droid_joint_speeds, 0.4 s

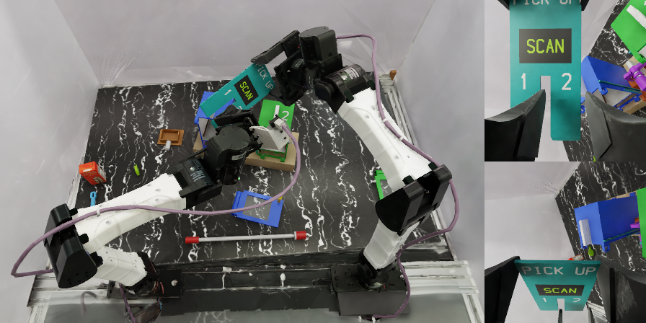R joints 27 99 110 -41 -3 76, 421 -38 370, 75 44 -50, -31 -43 -85, 87. L joints -59 78 68 -3 -41 51, 314 36 342, 94 -30 -16, -28 -44 -85, 43. Camera -184 18 967, 51 1 -86, -2 -100 -3

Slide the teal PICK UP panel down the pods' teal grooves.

[0.01, 0.00, 0.00, 0.00, 0.01, 0.00, 0.18, -0.07, -0.08, -0.03, -0.06, -0.06, -0.02, 0.53]
